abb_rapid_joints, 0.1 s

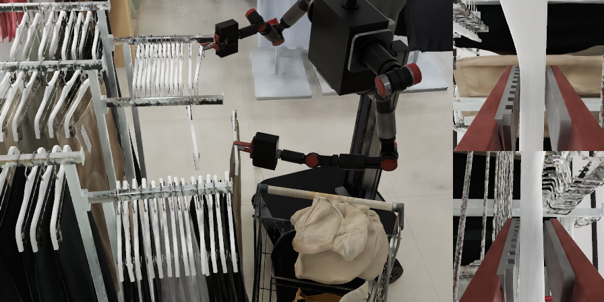R joints 116 -63 -105 -121 14 48 -69, 554 -251 1185, 97 26 0, 0 0 100, 13. L joints -77 -84 120 -96 39 -9 53, 545 150 970, 80 -59 0, 0 0 -100, 13. Torso joints 647. Base. Head 0 32. Camera 1110 1711 2384, -24 -72 -66, -95 32 0
T_ROB_R: MoveAbsJ [116.2,-63.5,-105.2,-121.1,14.3,47.7,-69.3], vmax, fine, tool0;
T_ROB_R: g_MoveTo 12.7;
T_ROB_L: MoveAbsJ [-77.4,-84.3,120.2,-96.1,38.9,-9.3,52.9], vmax, fine, tool0;
T_ROB_L: g_MoveTo 13.0;
Set_torso [646.5];
Set_base [0.0,0.0,0.0];
Set_head [0.0,31.9];

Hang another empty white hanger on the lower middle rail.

T_ROB_R: MoveAbsJ [116.9,-63.5,-105.1,-121.4,14.8,49.0,-69.4], vmax, fine, tool0;
T_ROB_R: g_MoveTo 0.0;
T_ROB_L: g_MoveTo 0.0;
Set_head [0.0,31.8];
